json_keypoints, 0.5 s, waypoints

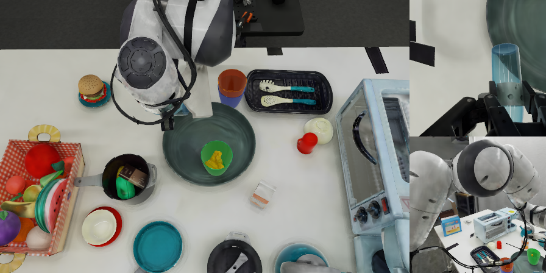R 555 -131 111, -37 -1 -93, 92 11 -37, 33. Camera 964 -36 756, -45 -1 -89, 0 100 -1
{"arm": {"points": [599.4, -129.4, 222.7, 530.7, -133.8, 120.9, 579.9, -128.1, 101.4]}}

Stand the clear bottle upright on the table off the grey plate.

{"arm": {"points": [568.1, -148.9, 204.9, 509.9, -215.6, 123.2, 527.7, -224.3, 120.2]}}
